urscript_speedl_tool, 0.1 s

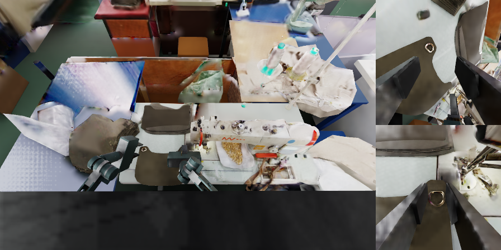R -14 829 301, -1 76 65, 100 0 1, 25. L -250 787 291, 22 85 48, 36 -53 77, 50. Base. Camera 886, 0 88 48, 100 0 0

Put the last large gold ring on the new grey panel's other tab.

speedl(in_tool([0.011, -0.017, 0.054, 0.00, 0.00, 0.00]), a=5) # right
rq_move(185) # right
speedl(in_tool([0.000, 0.000, 0.000, 0.00, 0.00, 0.00]), a=5) # left
rq_move(96) # left
set_base([0.000, 0.000, 0.00])
